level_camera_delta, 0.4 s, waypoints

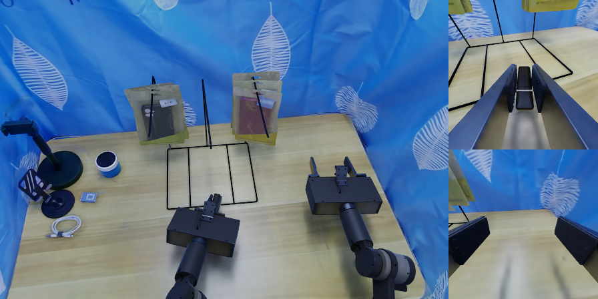R 284 762 502, -2 26 97, 100 0 2, 85. L -25 813 412, 20 43 88, 97 1 -22, 17. Camera 867, 0 81 58, 100 0 0

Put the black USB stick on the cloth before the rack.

R500500500500500500501 L618507427500532500494
